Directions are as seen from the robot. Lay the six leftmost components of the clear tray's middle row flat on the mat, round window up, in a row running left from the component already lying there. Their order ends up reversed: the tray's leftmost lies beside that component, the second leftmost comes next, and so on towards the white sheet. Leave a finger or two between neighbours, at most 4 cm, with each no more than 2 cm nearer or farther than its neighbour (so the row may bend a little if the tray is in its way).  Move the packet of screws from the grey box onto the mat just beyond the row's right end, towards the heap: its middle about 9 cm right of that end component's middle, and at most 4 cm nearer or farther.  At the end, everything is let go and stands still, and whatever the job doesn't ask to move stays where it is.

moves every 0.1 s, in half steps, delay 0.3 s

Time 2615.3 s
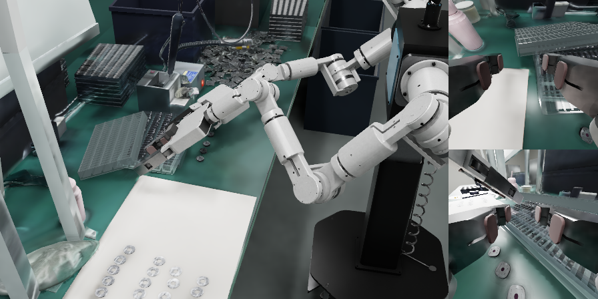C536 R460776647423523440441510580069e613763754 L437775611425565510519507598101e562756552 E500528

L506500499
L506500499
hold
L500502500
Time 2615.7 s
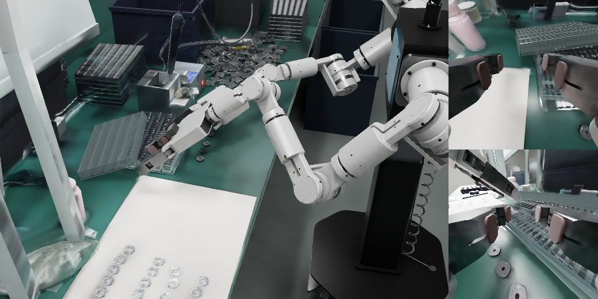C536 R459776647423523440441510580069e613763754 L438774610425565510519507598101e562756552 E500528

L498504500
L498504500e507510505
L498504500e507510505
hold
hold
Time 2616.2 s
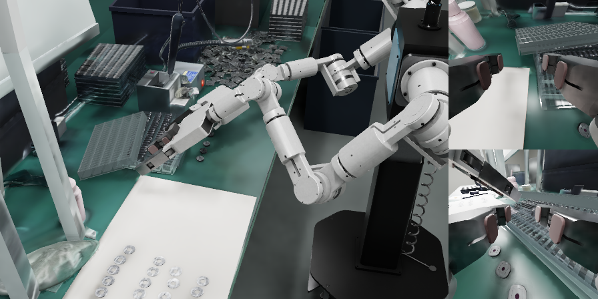C536 R459776647423523440441510580069e613763754 L438774611425565510519507598101e563756552 E500528

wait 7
L498500502
L497500505
L497502507
L497502507
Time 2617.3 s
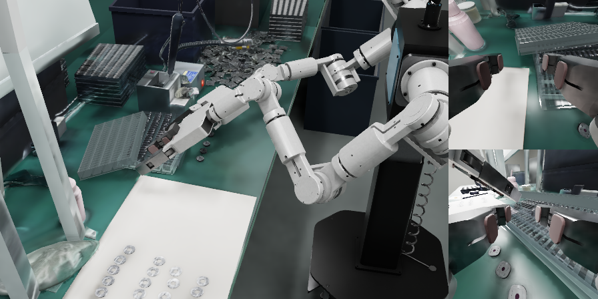C536 R459776647423523440441510580069e613763754 L438775611425565510519507598101e563756553 E500528

hold
L500502500
L500504500
L498506500
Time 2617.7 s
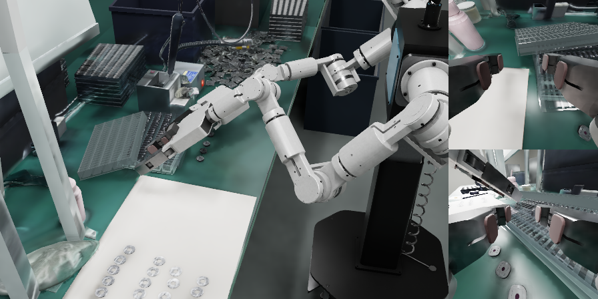C536 R459776647423523440441510580069e613763754 L438775611425565510519507598101e563756553 E500528

L498506500
hold
hold
hold
hold
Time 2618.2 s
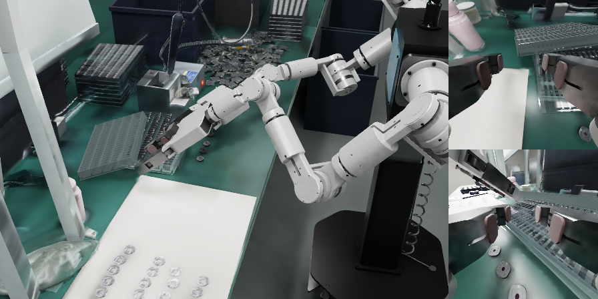C536 R459776647423523440441510580069e613763754 L437775612424565510519507598101e563756554 E500528

hold
hold
R500504502
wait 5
L498498502
L496496503
L496494501
L496494501
L498492498
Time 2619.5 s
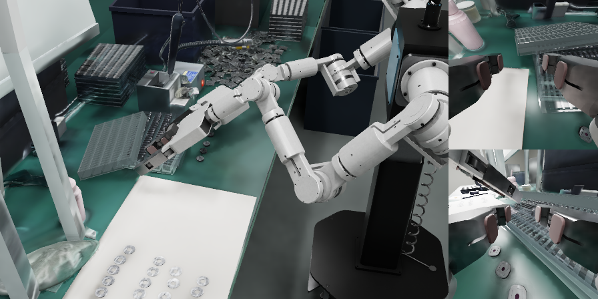C536 R459776647423523440441510580069e613763754 L437775612425565510519507598101e563756554 E500528

L500492498
L502494500
L504498499
L504498499
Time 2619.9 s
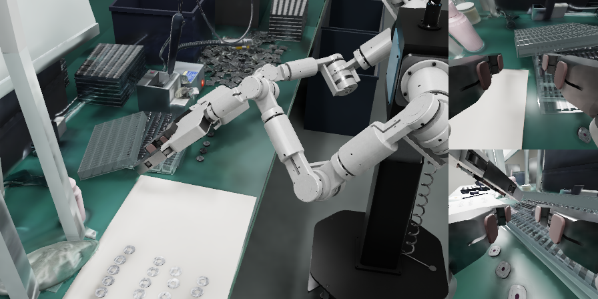C536 R459776647423523440441510580069e613763754 L437774612425565510519507598101e562755554 E500528

L502502500
L502504500
L502504500
L502504500
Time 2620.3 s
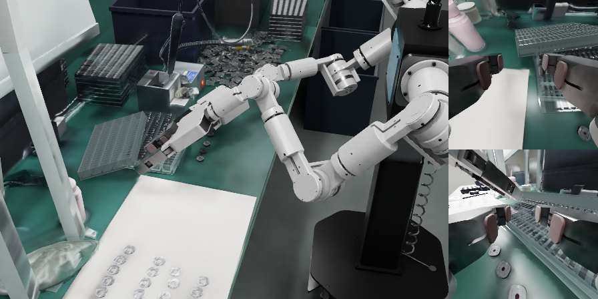C536 R459776647423523440441510580069e613763754 L437774611425565510519507598101e562755554 E500528

L502506500
L500506500
L502504500
L502504500
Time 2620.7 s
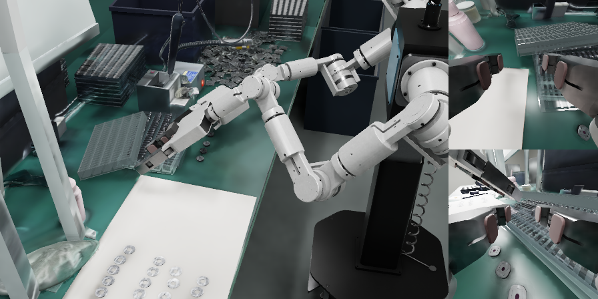C536 R459776647423523440441510580069e613763754 L438775611425565510519507598101e563756554 E500528

L502506502
hold
hold
hold
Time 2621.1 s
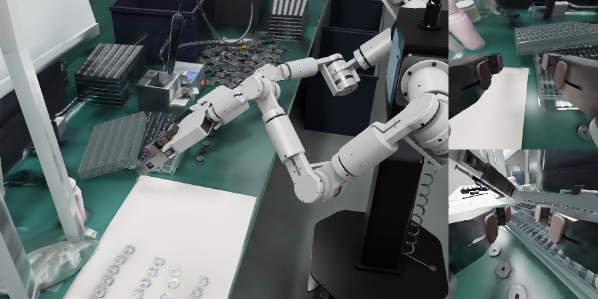C536 R459776647423523440441510580069e613763754 L438775612425565510519507598101e563756554 E500528

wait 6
L496498499
L494494499
L494492499
L495492497
L497494496
L500496498
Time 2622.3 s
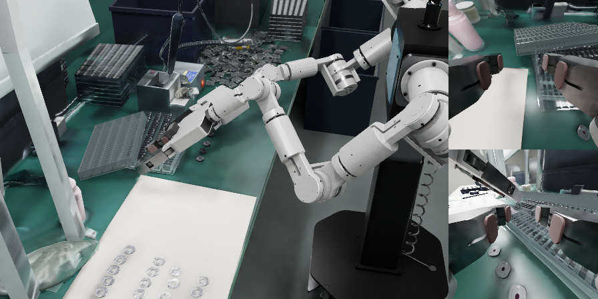C536 R459776647423523440441510580069e613763754 L437774612425565510519507598101e563756554 E500528

L502500498
L502504498
L502504500
L502504500
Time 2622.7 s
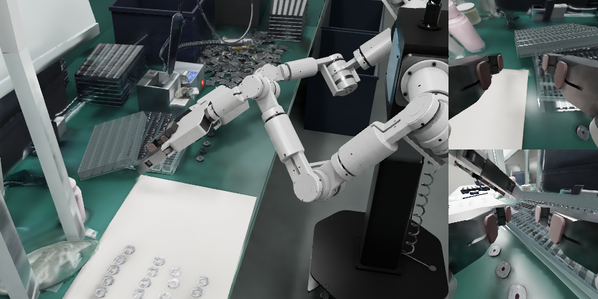C536 R459776647423523440441510580069e613763754 L437774611425565510519507598101e562755554 E500528

L502506500
L500504500
L502506500
L502506500
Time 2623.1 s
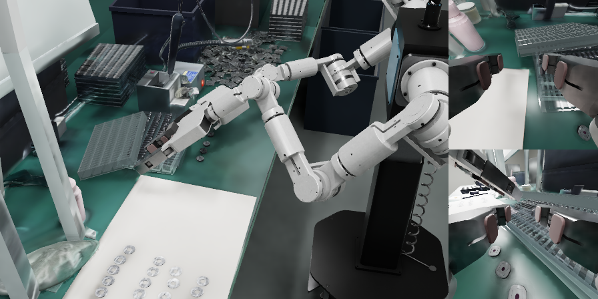C536 R459776647423523440441510580069e613763754 L438774611425565510519507598101e562756553 E500528

L502506500
Le507510505
hold
hold
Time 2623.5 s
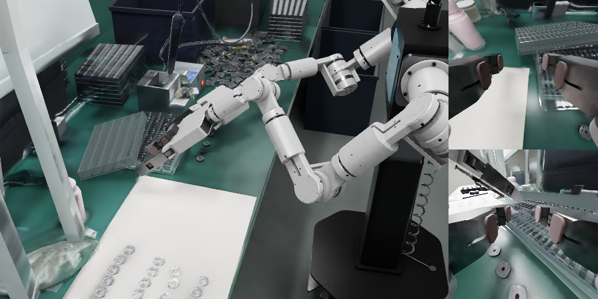C536 R459776647423523440441510580069e613763754 L438775611425565510519507598101e563756553 E500528

hold
hold
L500500502
L500502502
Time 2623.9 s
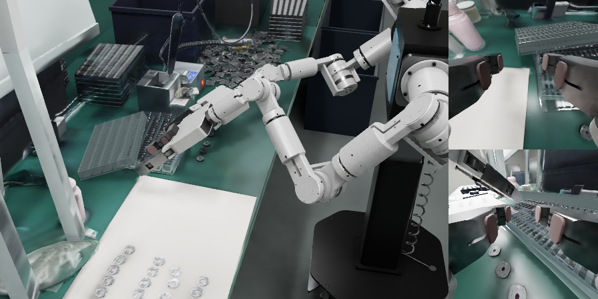C536 R459776647423523440441510580069e613763754 L438775611425565510519507598101e563757554 E500528

L498502502
L498502502
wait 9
L498502498
L496504499
L498504498
L498504498
hold
hold
hold
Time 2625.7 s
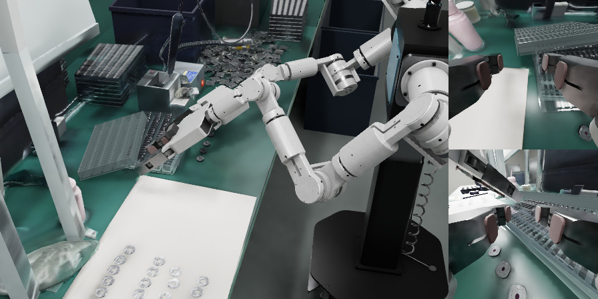C536 R459776647423523440441510580069e613763754 L437775612425565510519507598101e564757554 E500528

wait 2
L498502500
hold
L498502500
L498502500
hold
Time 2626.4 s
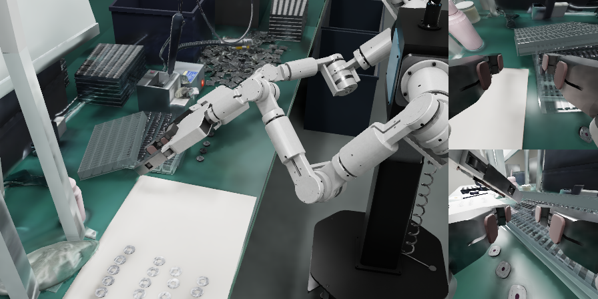C536 R459776647423523440441510580069e613763754 L437775612424565510519507598101e564757554 E500528

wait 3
L498502498
L498504498
hold
hold
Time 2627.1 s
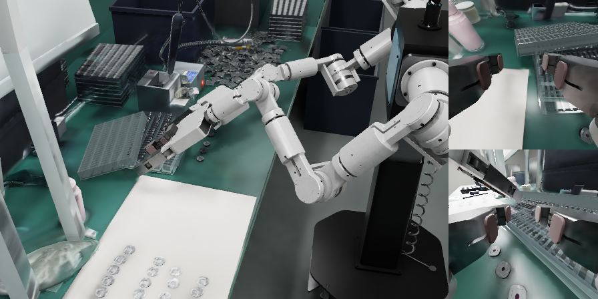C536 R459776647423523440441510580069e613763754 L437776612424564510519507598101e563757554 E500528

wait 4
L498498500
L496496501
L494496501
L494494501
L494492501
L494492501
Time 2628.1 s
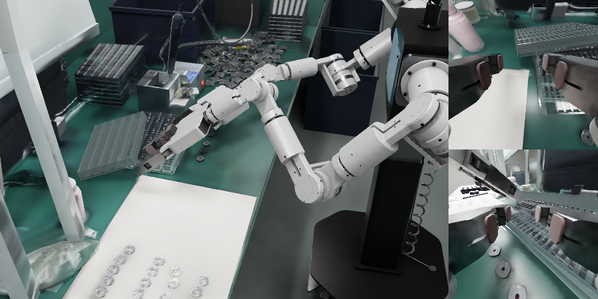C536 R459776647423523440441510580069e613763754 L436776612424565510519507598101e563756554 E500528

L500492500
L506492499
L506494499
L506498499
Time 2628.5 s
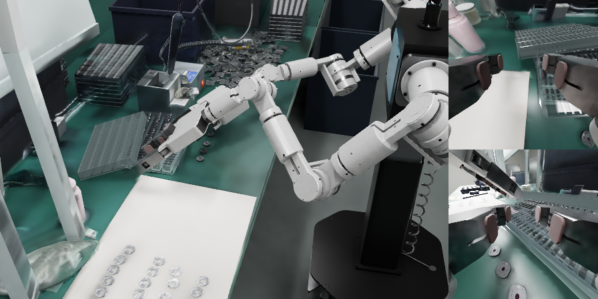C536 R459776647423523440441510580069e613763754 L435775611425565510519507598101e562755554 E500528

L506500499
L504500499
L504498499
L504500499
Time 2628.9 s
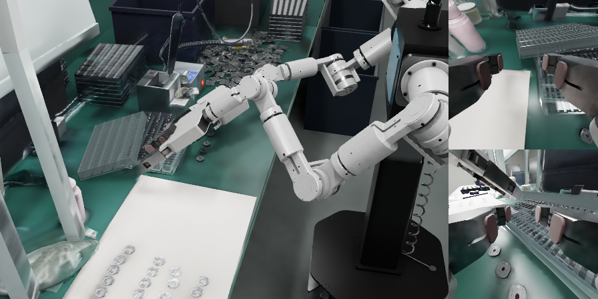C536 R459776647423523440441510580069e613763754 L436774611425565510519507598101e562755554 E500528

L504502499
L504504499
L504504499
L502504500
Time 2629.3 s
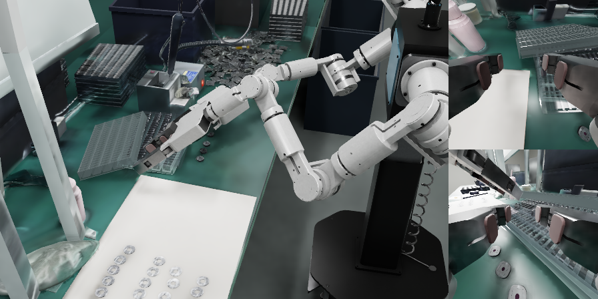C536 R459776647423523440441510580069e613763754 L437773611425565510519507598101e562755554 E500528

L500504500
hold
hold
hold
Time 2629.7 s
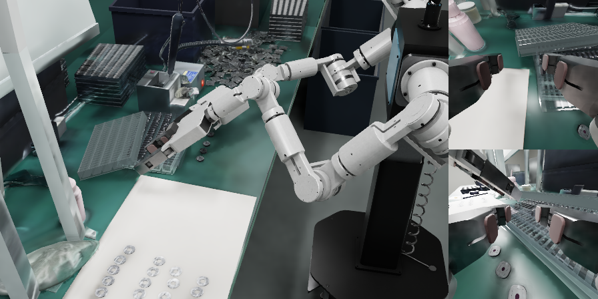C536 R459776647423523440441510580069e613763754 L438774611425565510519507598101e563756554 E500528

hold
L502504500
L502506502
L500506502
L500506500
L500506500
hold
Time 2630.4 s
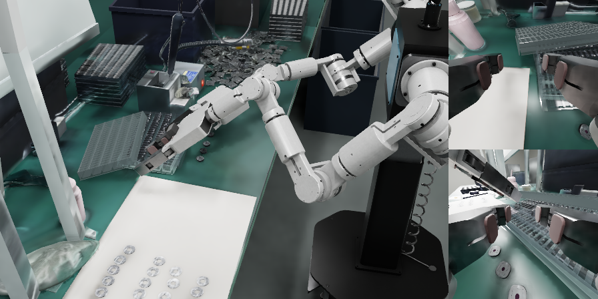C536 R459776647423523440441510580069e613763754 L438775611425565510519507598101e563756554 E500528

L498504500
L498506500
L500504500
L500504500
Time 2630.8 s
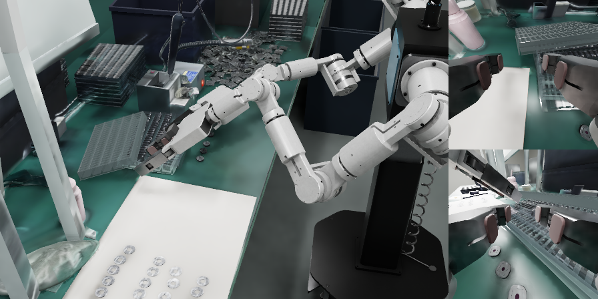C536 R459776647423523440441510580069e613763754 L438775611425565510519507598101e564757554 E500528

L500506500
hold
hold
hold
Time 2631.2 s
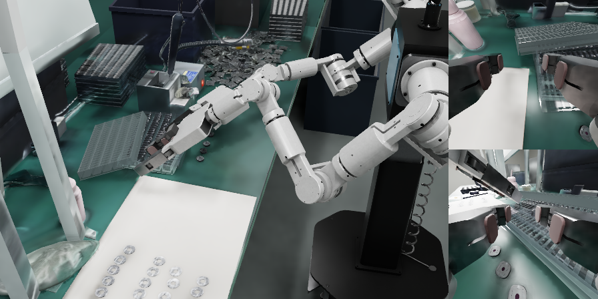C536 R459776647423523440441510580069e613763754 L437775611424565510519506598101e564757554 E500528

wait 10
L496500501
L496500501
L496500499
hold
hold
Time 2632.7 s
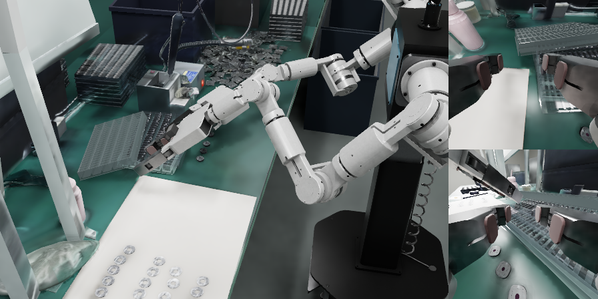C536 R459776647423523440441510580069e613763754 L437776611424564510519506598101e564757554 E500528

hold
hold
hold
hold
L500502502
L500504502
hold
L498504500
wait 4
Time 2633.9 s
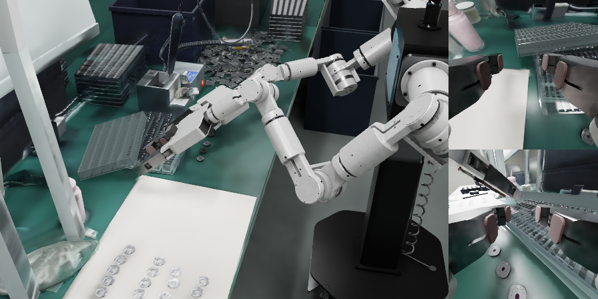C536 R459776647423523440441510580069e613763754 L436776611424564510519507598101e564757554 E500528

L502502500
L504500499
hold
L502502500
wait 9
L498500502
hold
hold
hold
hold
hold
hold
L498502500
L496504501
L498504500
hold
